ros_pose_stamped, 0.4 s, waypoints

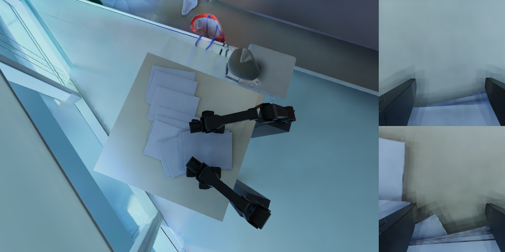R 412 -71 13, 1 -3 -100, -98 -21 -1, 60. L 358 177 13, 2 6 -100, 96 26 3, 59. Camera 470 81 1070, 4 -12 -99, -95 -32 0
right_pose: {position: {x: 0.4122, y: -0.0707, z: 0.0126}, orientation: {x: 0.777, y: -0.629, z: 0.016, w: 0.009}}
right_gripper: {position: 0.0596}
left_pose: {position: {x: 0.3576, y: 0.1769, z: 0.0135}, orientation: {x: -0.606, y: -0.795, z: -0.029, w: 0.011}}
left_gripper: {position: 0.0594}

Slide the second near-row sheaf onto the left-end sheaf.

right_pose: {position: {x: 0.4055, y: -0.0609, z: 0.0116}, orientation: {x: 0.775, y: -0.632, z: 0.011, w: 0.007}}
right_gripper: {position: 0.0817}
left_pose: {position: {x: 0.3577, y: 0.1523, z: 0.0105}, orientation: {x: -0.628, y: -0.778, z: -0.008, w: -0.004}}
left_gripper: {position: 0.0829}
